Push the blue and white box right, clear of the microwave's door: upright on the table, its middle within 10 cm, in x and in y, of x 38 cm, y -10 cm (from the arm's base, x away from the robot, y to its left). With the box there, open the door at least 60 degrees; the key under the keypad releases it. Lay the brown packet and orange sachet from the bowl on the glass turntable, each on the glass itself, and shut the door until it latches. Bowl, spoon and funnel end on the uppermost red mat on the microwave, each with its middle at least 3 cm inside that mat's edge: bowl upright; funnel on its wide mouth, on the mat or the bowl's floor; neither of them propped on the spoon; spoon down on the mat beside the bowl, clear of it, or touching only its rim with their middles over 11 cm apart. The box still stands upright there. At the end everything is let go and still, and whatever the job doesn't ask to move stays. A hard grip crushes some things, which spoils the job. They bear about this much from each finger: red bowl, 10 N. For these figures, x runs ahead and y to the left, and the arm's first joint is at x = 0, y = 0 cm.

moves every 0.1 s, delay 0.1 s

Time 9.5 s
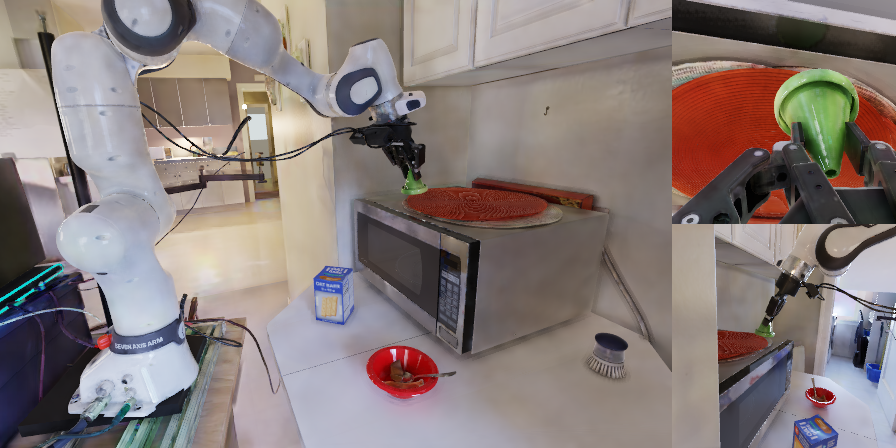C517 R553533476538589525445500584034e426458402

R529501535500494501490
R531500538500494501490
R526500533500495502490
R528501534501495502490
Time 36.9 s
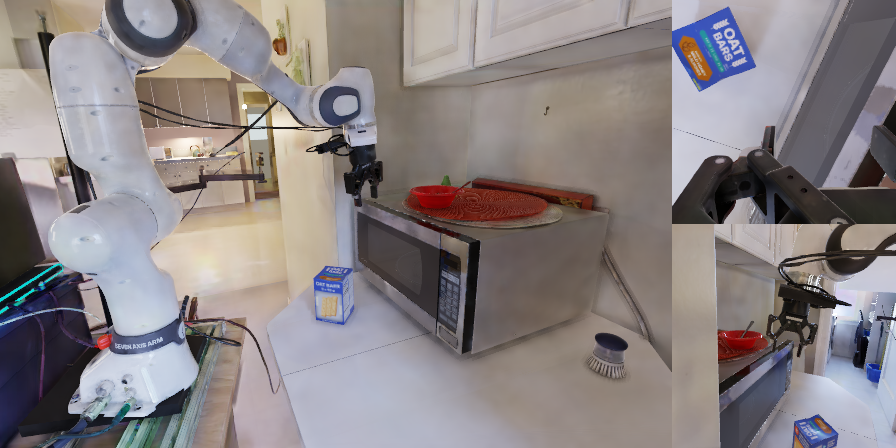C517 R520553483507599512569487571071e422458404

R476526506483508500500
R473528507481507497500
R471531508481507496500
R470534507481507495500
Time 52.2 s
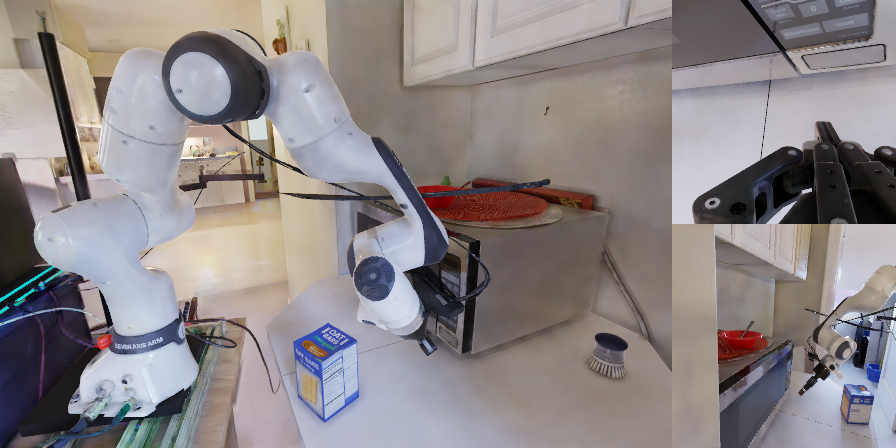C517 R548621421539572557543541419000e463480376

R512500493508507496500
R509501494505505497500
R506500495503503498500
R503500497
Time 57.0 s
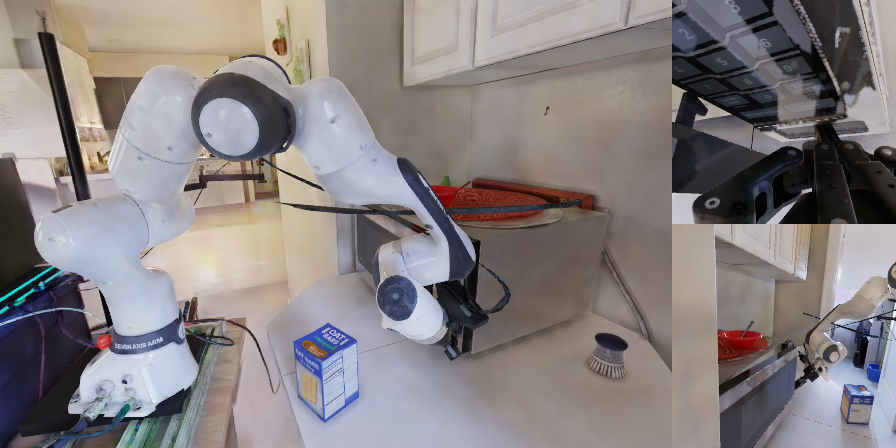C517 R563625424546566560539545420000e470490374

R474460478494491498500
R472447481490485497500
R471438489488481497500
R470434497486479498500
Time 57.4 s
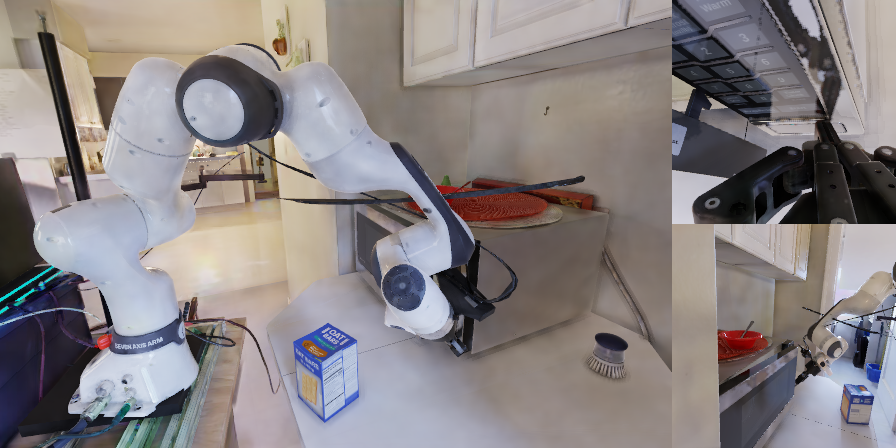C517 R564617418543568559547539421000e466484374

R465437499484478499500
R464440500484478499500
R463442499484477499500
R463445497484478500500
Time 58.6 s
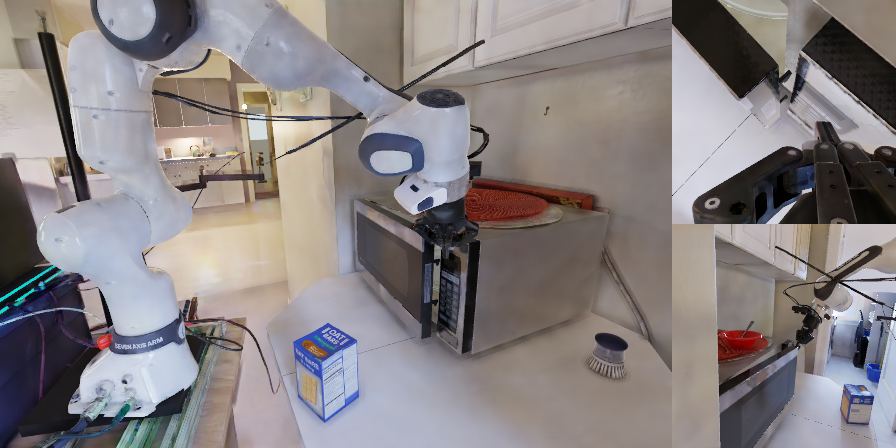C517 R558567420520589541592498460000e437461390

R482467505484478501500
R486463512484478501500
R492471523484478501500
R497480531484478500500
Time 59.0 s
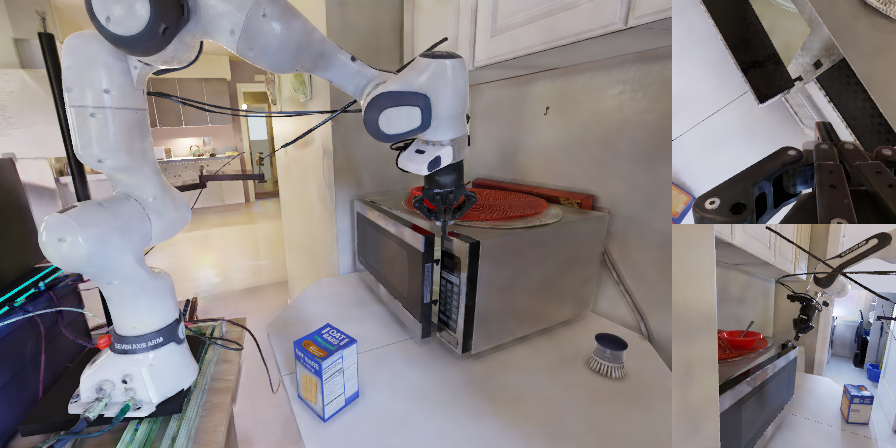C517 R558555423516594529598489482000e433460393

R494494523488484502500
R494505524489485503500
R494513521490486503500
R495515520490486503500
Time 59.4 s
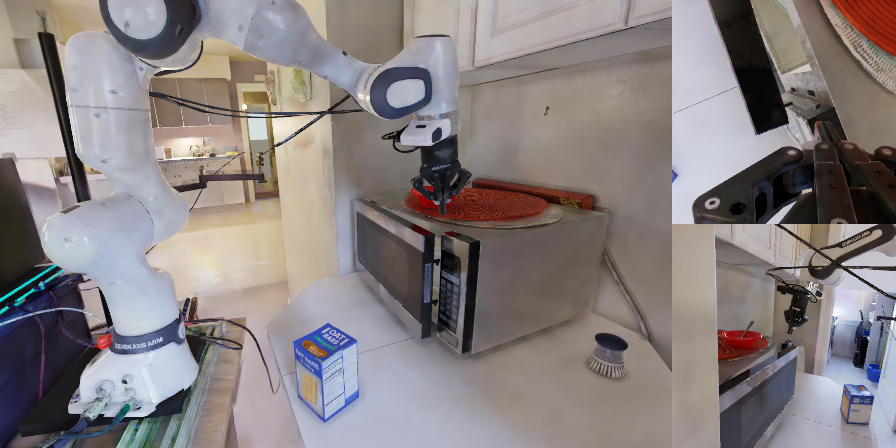C517 R560548433516597519599484500000e434460395

R493514514493490504500
R491514511494491504500
R489513507494492504500
R488513506493492504500
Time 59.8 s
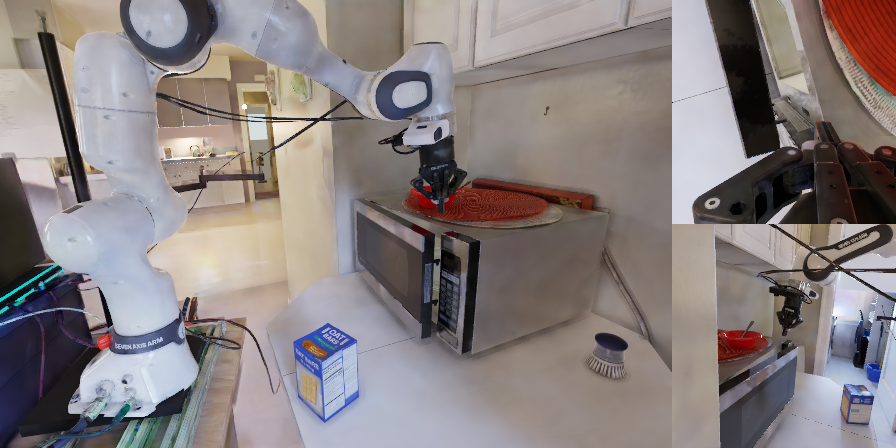C517 R561549440515598514598483511000e438462396

R487513506494493504500
R487512505494494504500
R487512504495494504500
R487512503495494504500
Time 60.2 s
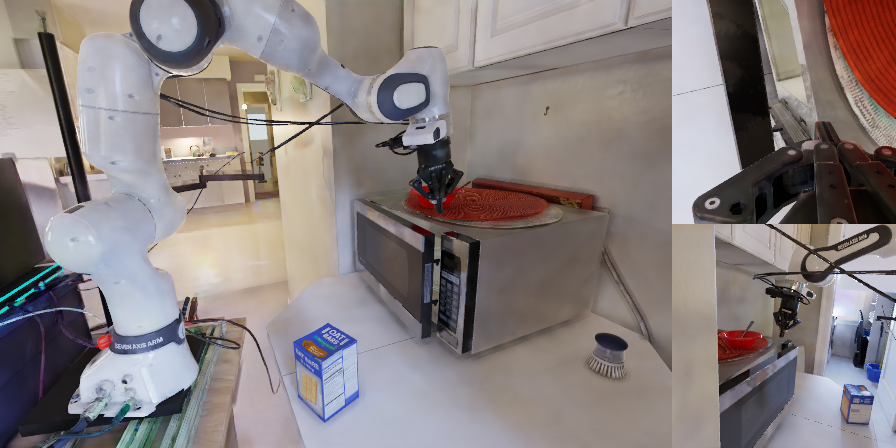C517 R561550444516598511597482518000e439462397

R487512502495494504500
R487512500495495505500
R487511497496497505500
R488510495497498505500
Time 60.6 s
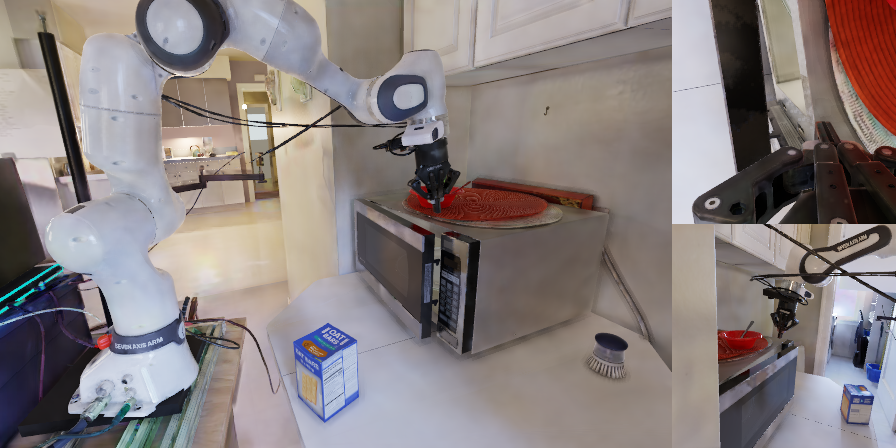C517 R561551447516598509596482522000e440463397

R488510493497498505500
R487510492497498505500
R487510493497498505500
R489508494498499504500
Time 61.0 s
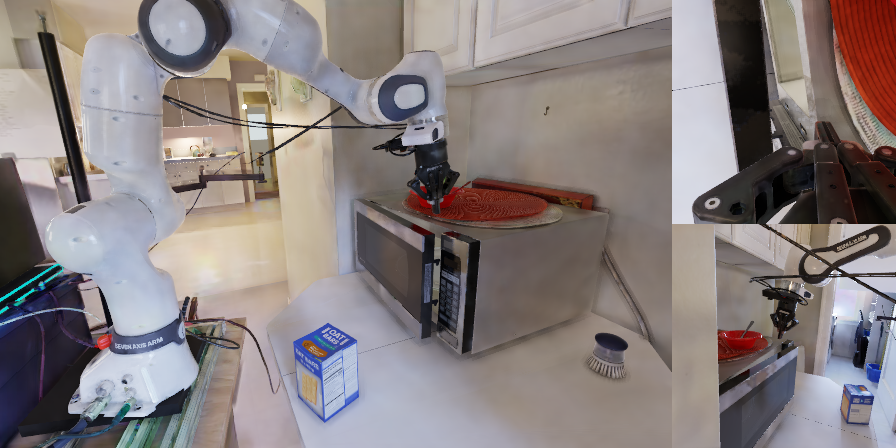C517 R560552447514599508596484523000e441463397

R492506496
R495503497
R497502497
R498501497
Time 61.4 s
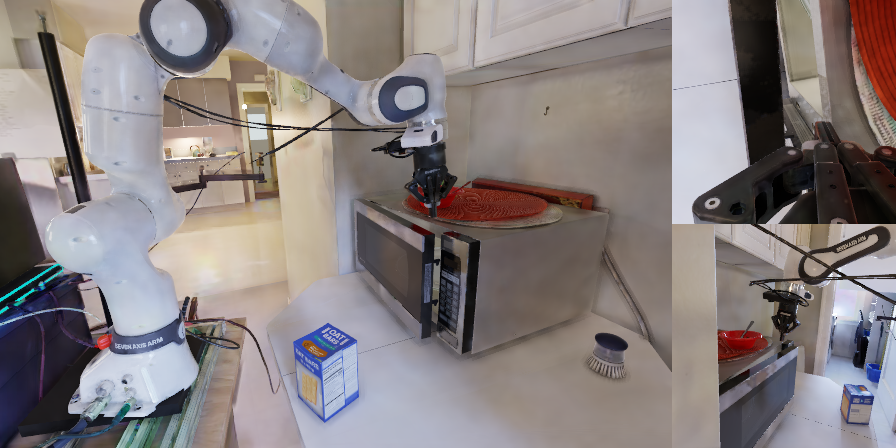C517 R558553446511599506596487523000e441463397

R498501497
R499500498
R499500498
hold
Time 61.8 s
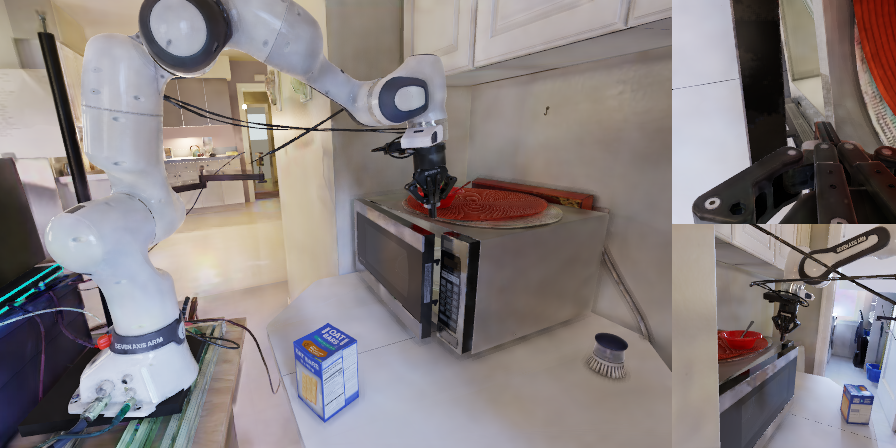C517 R558554446511599506596488523000e441463397

hold
hold
hold
R499513500
R498527499
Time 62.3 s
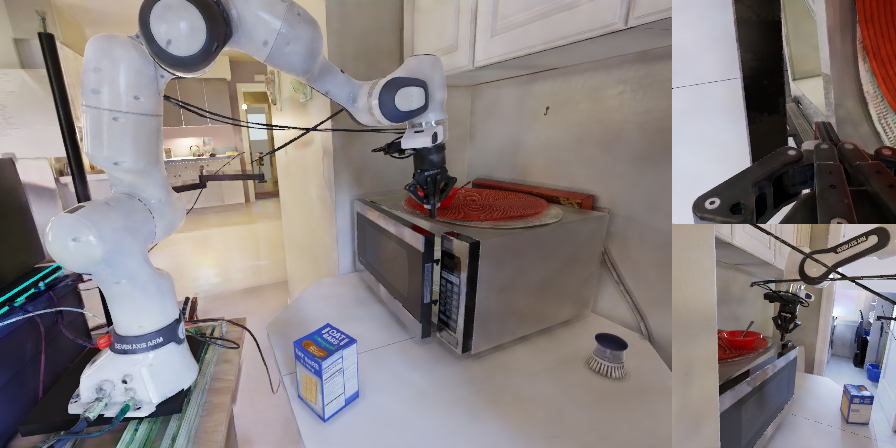C517 R558554445511599506596488524000e441463397

R490533497
R484533494
R473523491500498499500
R463511487500496499500
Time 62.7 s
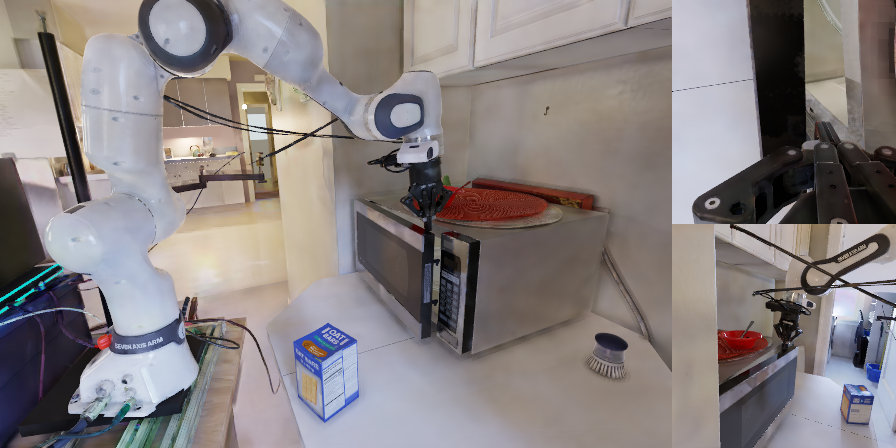C517 R555563445510599506596488525000e440463397

R463501488500496499500
R457495489500495499500
R453493491501493499500
R449494492501492499500
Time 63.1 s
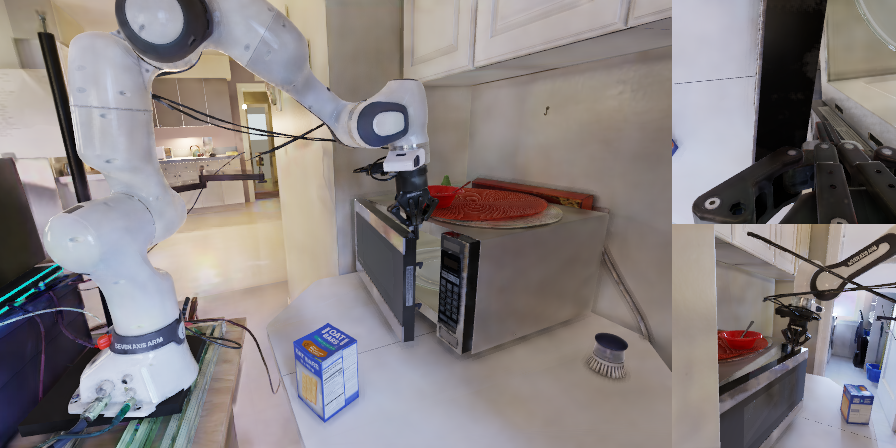C517 R545565441509599505595490530000e433460398

R460495494501494499500
R459496494500494499500
R457496496501493499500
R453497498501491499500
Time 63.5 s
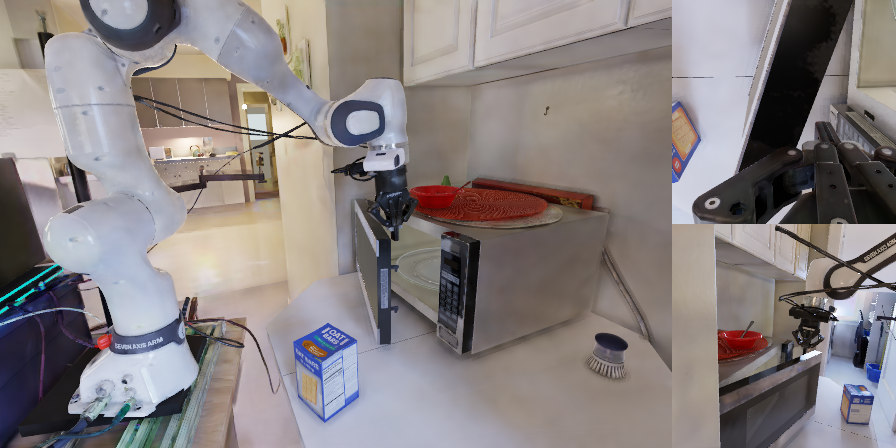C517 R532565438508600504592491538000e421457400

R463496500501493499500
R461494503501493499500
R458494506502492499500
R451494508502491499500
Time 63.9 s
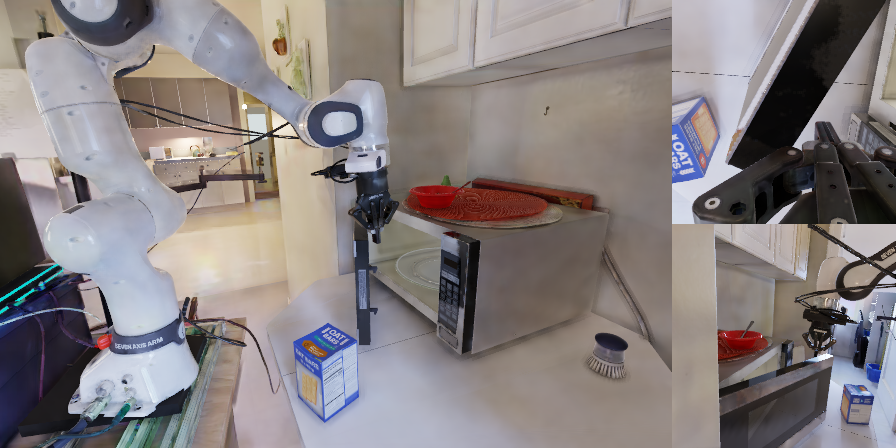C517 R521565436507600503589492546000e410456401

R460494507502493499500
R458493507501493500500
R455493509501492500500
R450493511502490501500
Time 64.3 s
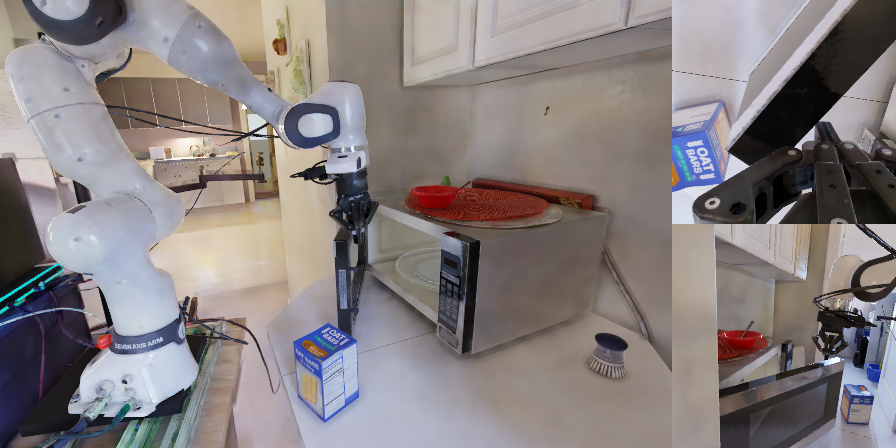C517 R510566437507600503584493553000e398456403

R460493511502492501500
R459492512502492501500
R456492515502492501500
R451493518502490501500
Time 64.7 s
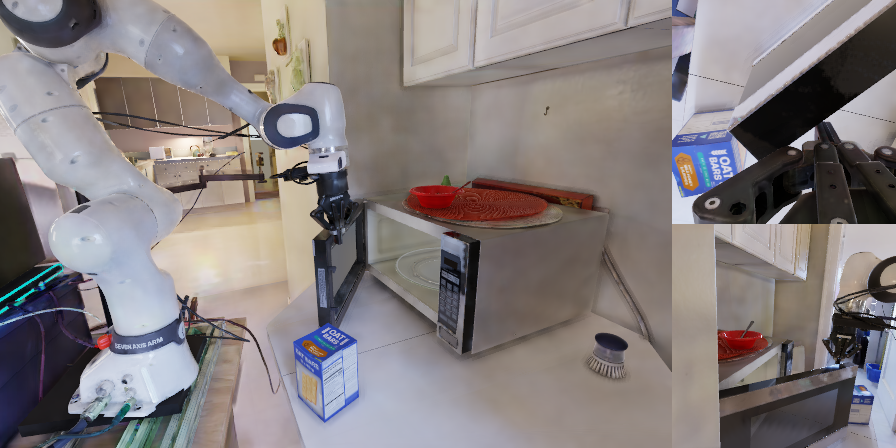C517 R499566439506600501579495560000e388458402

R461492516503493501500
R460492518503492501500
R458492520503491501500
R453493524503490501500
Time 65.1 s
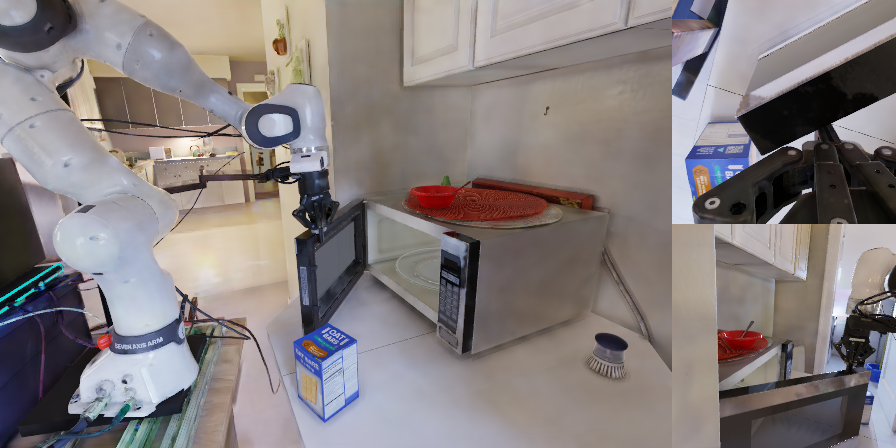C517 R487566441505600501574496567000e378461400

R461493521503492501500
R460493523502492501500
R458493525502491501500
R454494529502490502500
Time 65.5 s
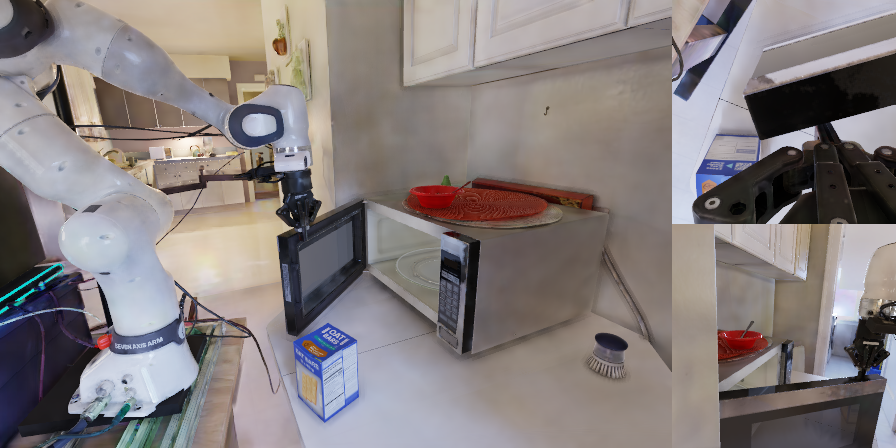C517 R477565446504600500568497573000e370464396

R463494525502492501500
R462493527502491501500
R461494530502491502500
R456494535502490503500
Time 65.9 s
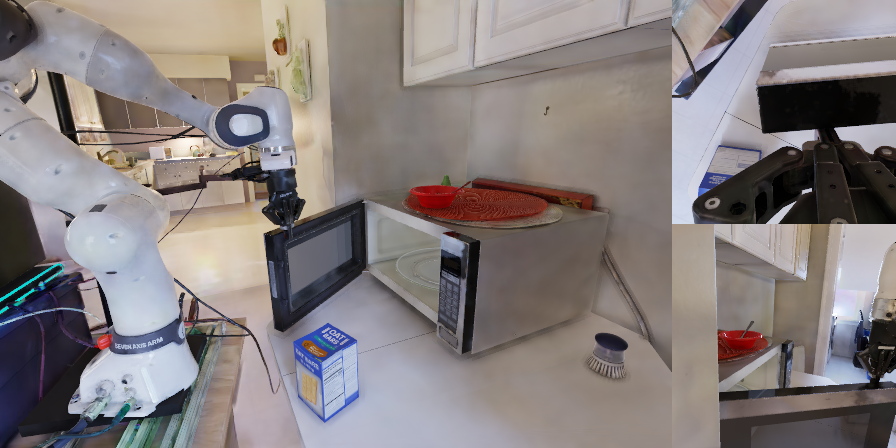C517 R467565451504600499562498579000e365467392

R464494530502492502500
R463494532502492502500
R465493532502493502500
R465494533502494503500
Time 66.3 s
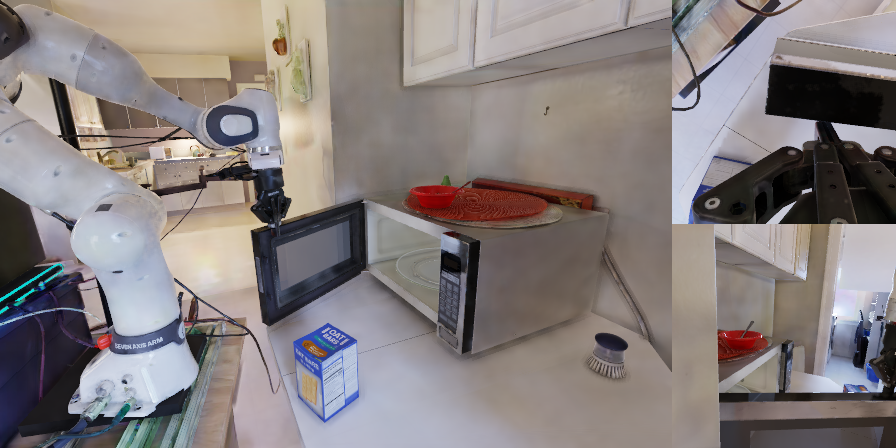C517 R458566457503600498553500585000e362468389

R467493532502495503500
R473491529502496503500
R476490527503497503500
R478490526503498503500
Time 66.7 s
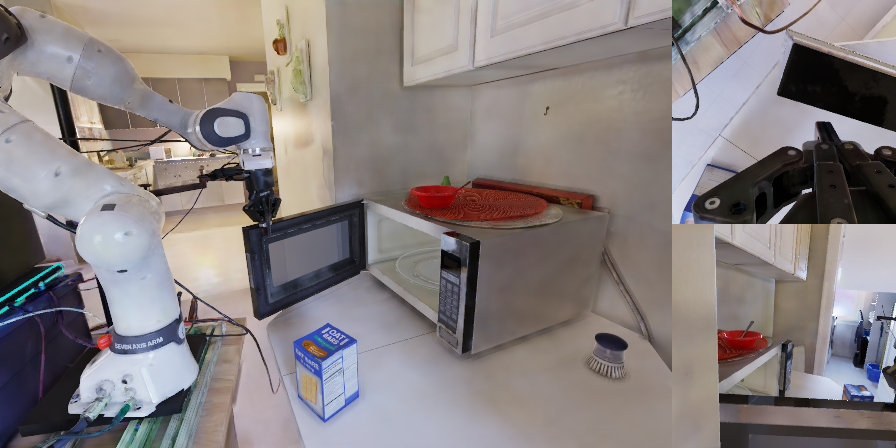C517 R452566462503600498547500588000e362469387

R479491525503499504500
R480491524502499504500
R481491523502499504500
R481492524502499504500
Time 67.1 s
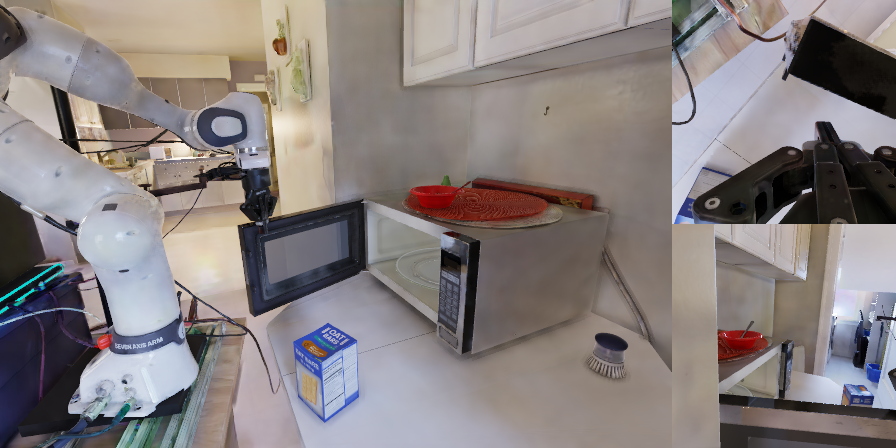C517 R449566465504600498545500589000e361469386

R481492524502499504500
R481493523502499504500
R483493521502500505500
R485493519502501505500
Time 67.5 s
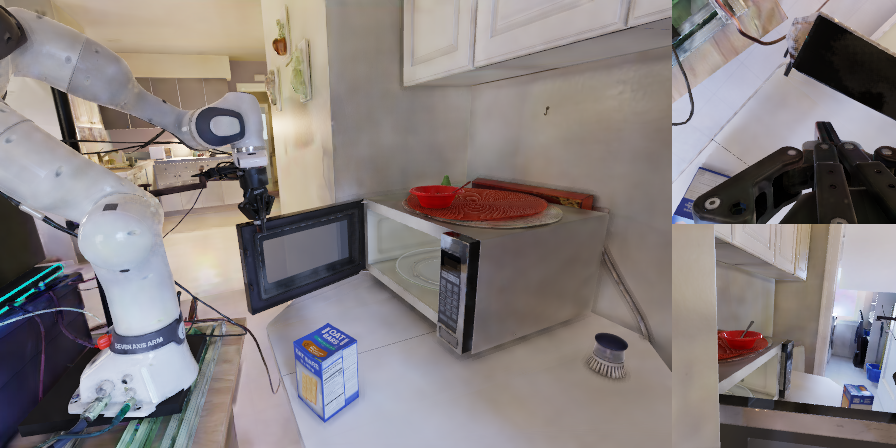C517 R447566467504600498543500590000e361469386

R486493518503501505500
R487493518503501505500
R487493518503501504500
R489493515502501504500
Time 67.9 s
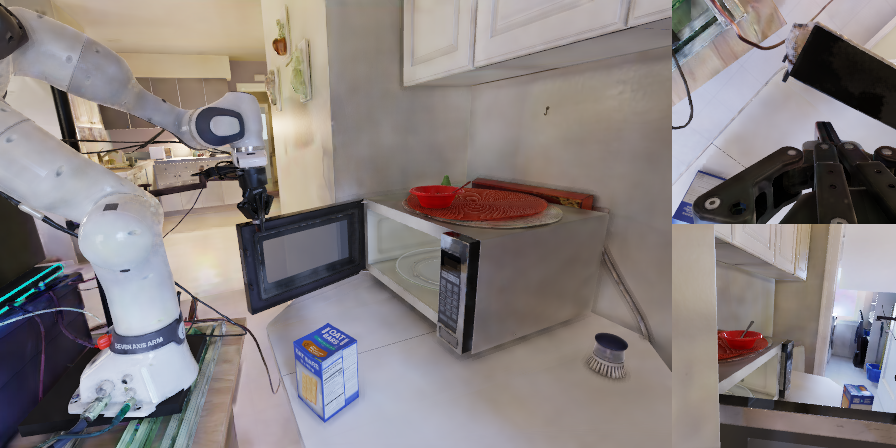C517 R446565468503600498543500590000e362469386

R493495510501501503500
R497498505
hold
hold
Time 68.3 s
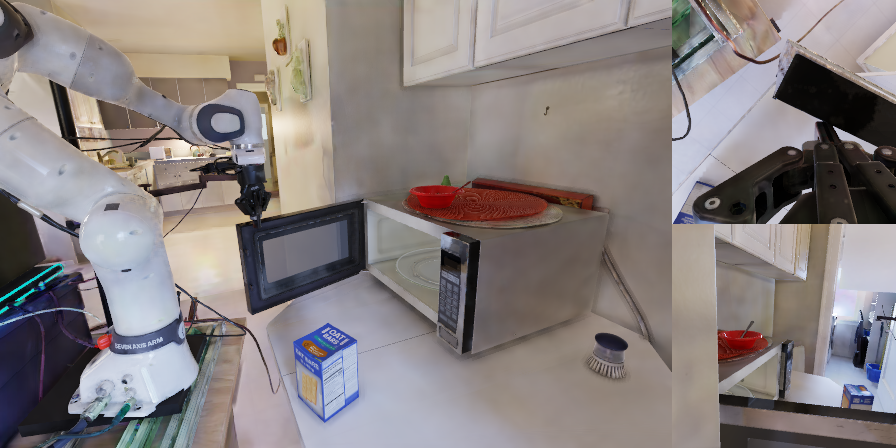C517 R443564472500600499543500590000e364467386

R501500498
hold
hold
hold
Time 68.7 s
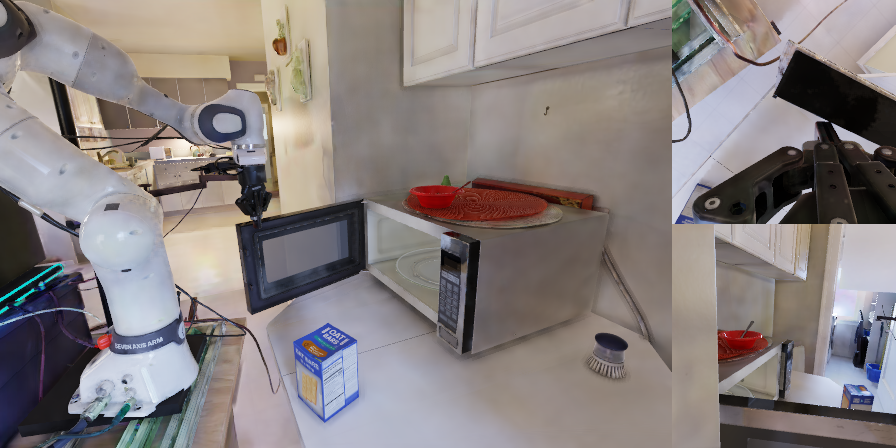C517 R443564472499600500544501590000e365467386

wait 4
R513493492500495498500
R525486487501490497500
R536479481501486496500
R533482482500487496500
R536482484499486496500
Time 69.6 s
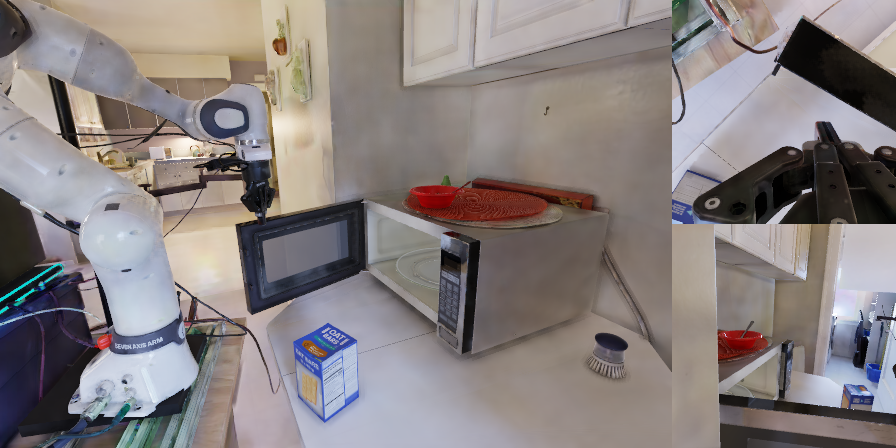C517 R449560469501600502537498593000e365467385

R540481487499484495500
R546479488499482495500
R541483491499486496500
R544485497499485496500
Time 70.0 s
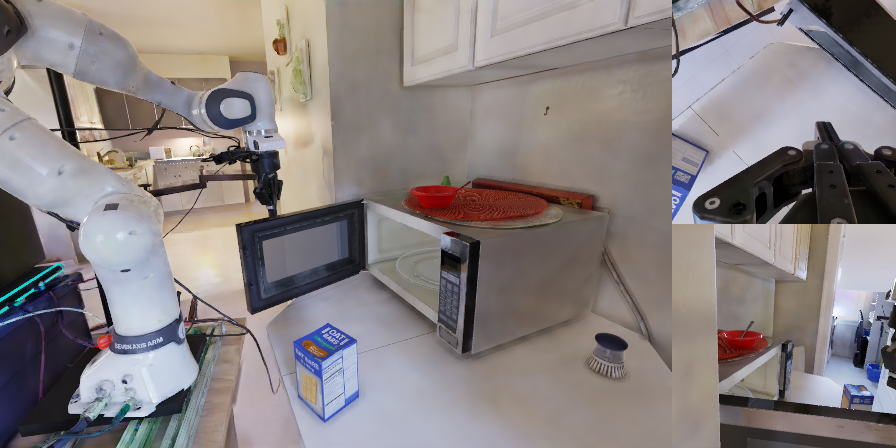C517 R458555466504600504524495597000e366466385

R547487502498484496500
R553486506498483496500
R547490507499486497500
R550490508499485497500
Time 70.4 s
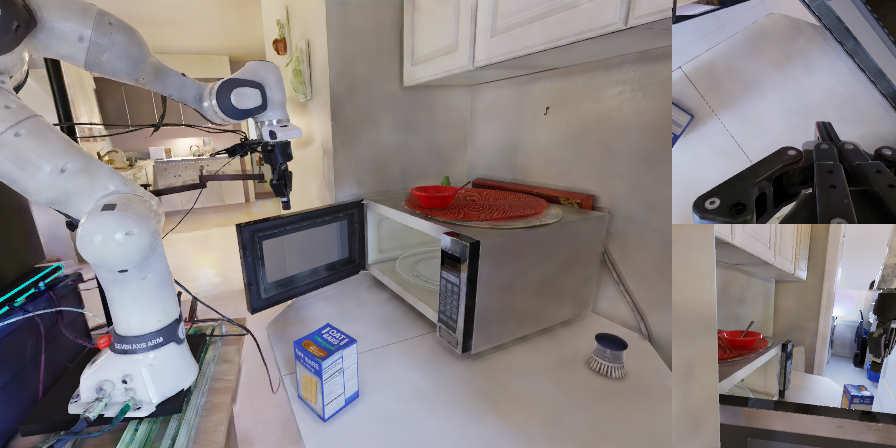C517 R468549465507600505511494599000e370464387

R552490509499484497500
R557488510499482496500
R549490509499486496500
R551491509499485496500
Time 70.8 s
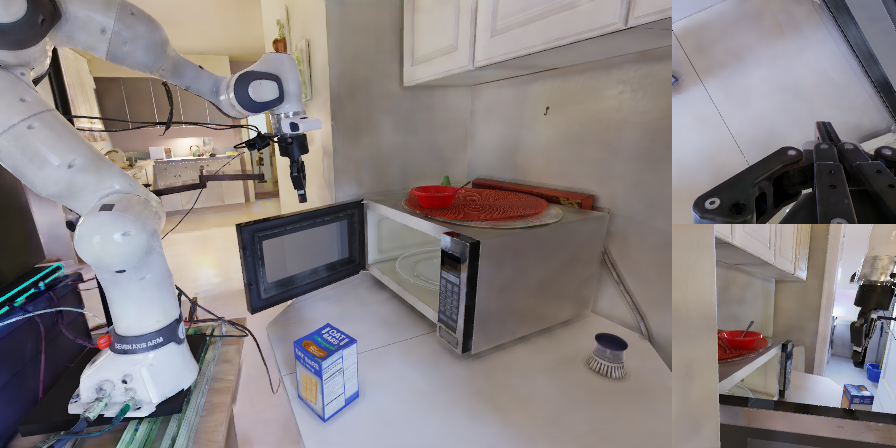C517 R479545467509599507497494600000e378460390

R552491510499484496500
R557489510500482495500
R549492509500485496500
R552493509500485496500
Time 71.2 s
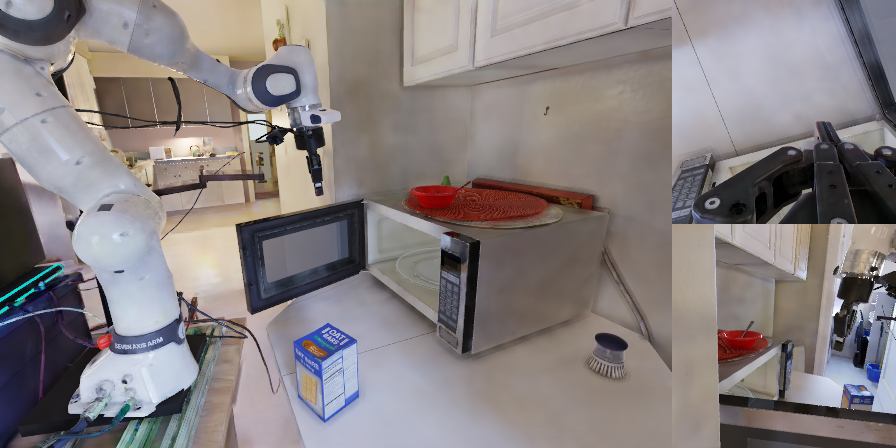C517 R490541470511599509484493598000e386458392

R554493509499484496500
R559492510499482495500
R551494509499485496500
R553496510500485496540
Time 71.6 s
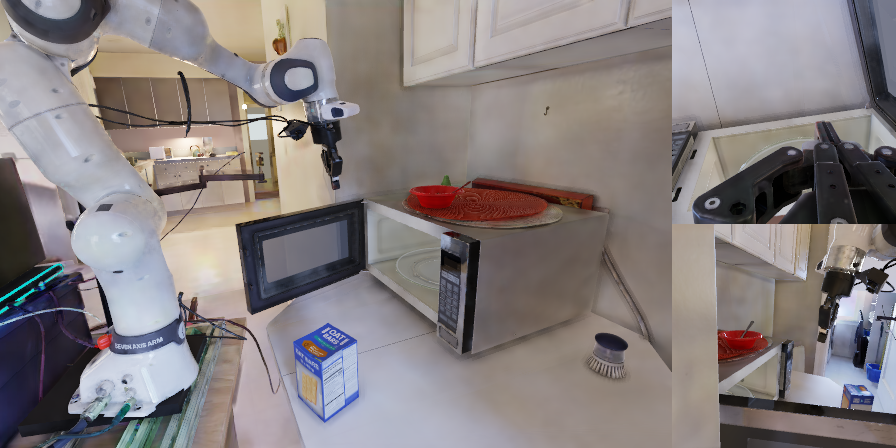C517 R501538472513599511470493595000e395456395

R555497510500484495540
R560496511500482495540
R552498509499485495530
R554499509499485495520
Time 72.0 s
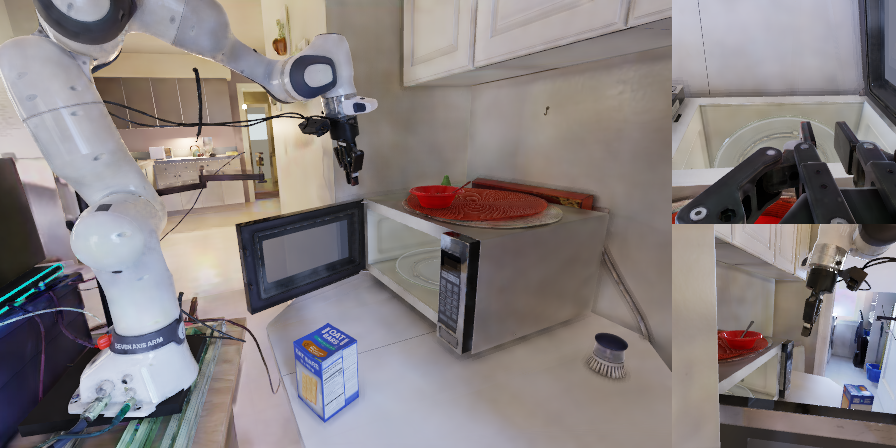C517 R513535474514598515457492590026e404455397

R557500510499484495511
R561499511500482495500
R553501509500485495500
R556503509500485495500
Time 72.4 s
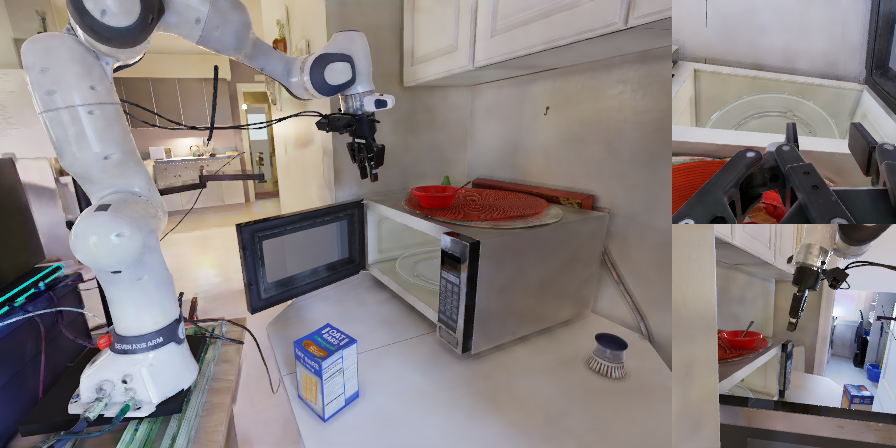C517 R524534476514597517445493583042e414456400

R557504510500484495500
R562503511500482494500
R554503509500485495500
R556505508500485495500
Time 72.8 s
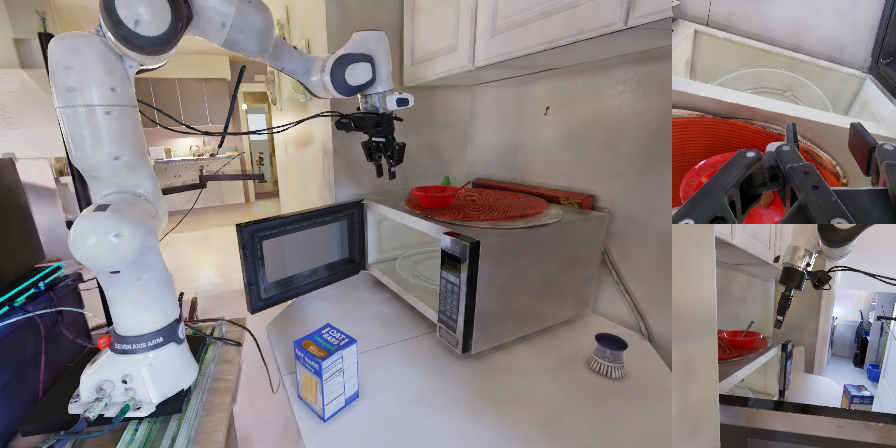C517 R536533479515597520434494575042e424458403

R557505509500485495500
R560505509500483495500
R553505507499486496500
R549506506499487496500
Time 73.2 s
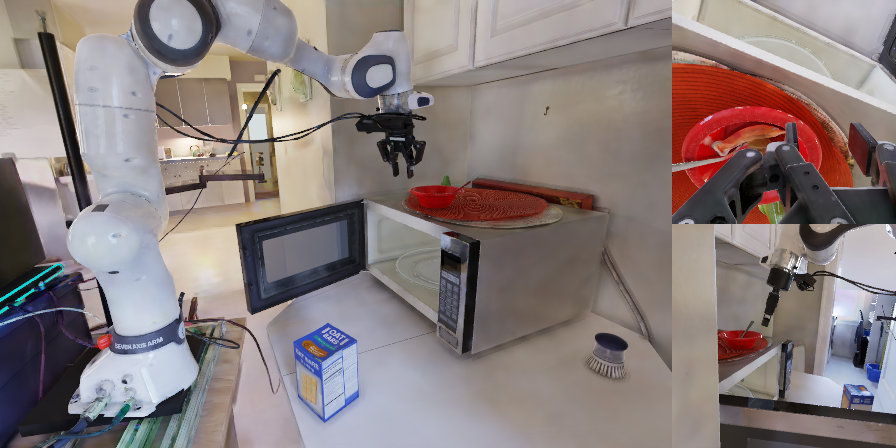C517 R548533481516596524425496566042e434461405

R544505505499488497500
R539504504499489497500
R535504503499490498500
R531504502499491498500
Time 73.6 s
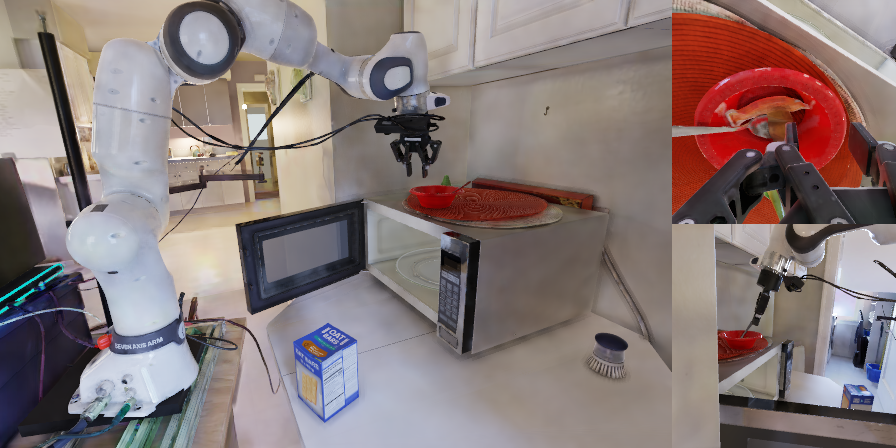C517 R558533483516595526419498558042e442465407

R527505501499492498500
R525505500499493498500
R523505500499494498500
R522505500499494498500
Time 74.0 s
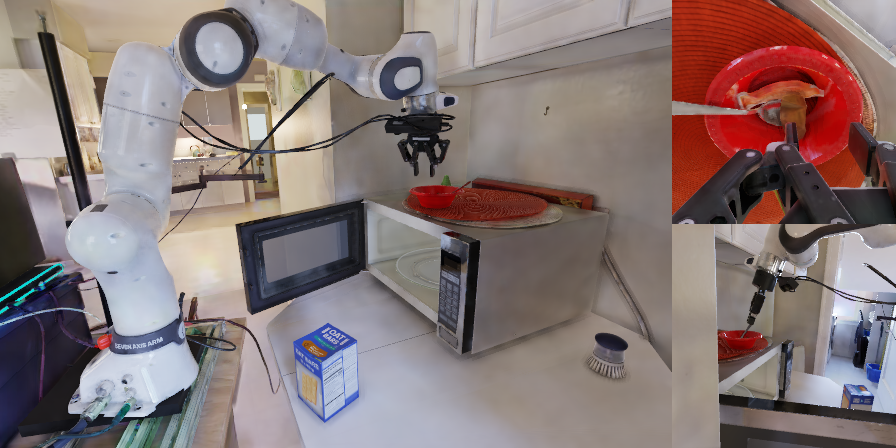C517 R562533484515595527416498554042e447468408

R521505500499494498500
R519505499499495498500
R516505498499496499500
R513506497499497499500
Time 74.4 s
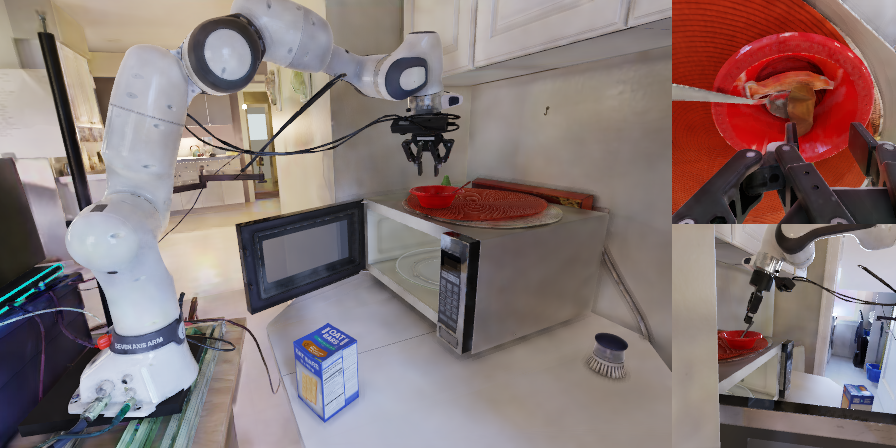C517 R565533485515595528414499551042e450470409

R512506497498497499500
R511505497498497499500
R510505497498498499500
R509505497
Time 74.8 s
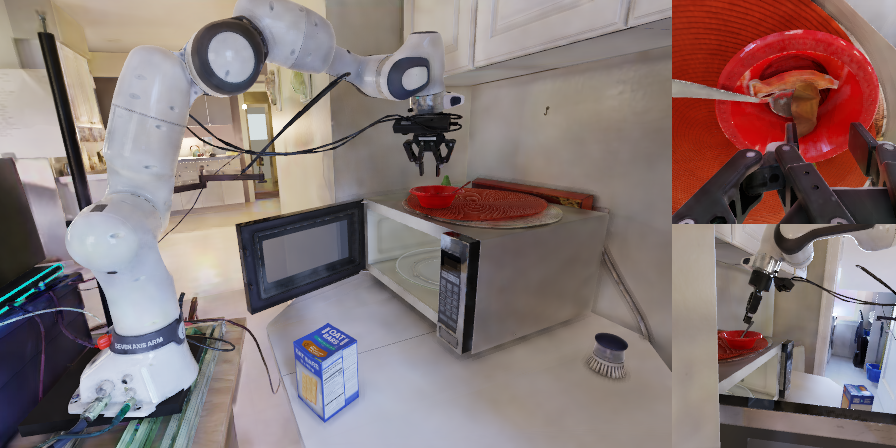C517 R566534485515595527413500550042e451470409

R507504498
R504502499
hold
R499499501
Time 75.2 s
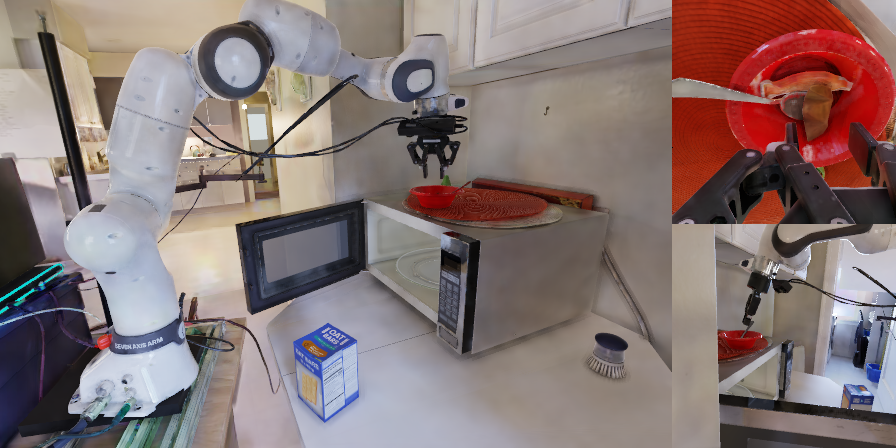C517 R569535484515595526413500549042e453472409

R498498501
R498499500
R498500499
R498500499
